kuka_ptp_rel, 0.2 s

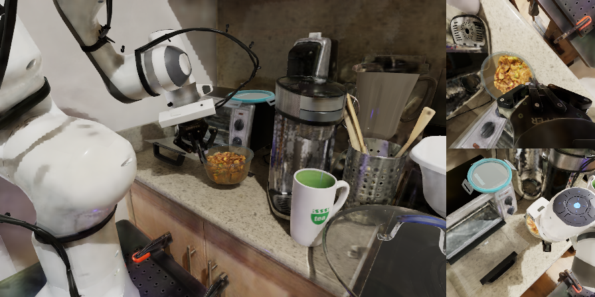R joints 12 -19 11 -160 -17 146 -11, 379 117 93, 18 -17 -97, -69 68 -24, 6. Camera -73 -379 410, 68 62 -39, 67 -74 -1

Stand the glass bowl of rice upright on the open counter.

PTP_REL {A1 -0.18, A2 0.94, A3 -0.19, A4 -0.22, A5 0.03, A6 0.90, A7 0.17}
GRIP(0.0)
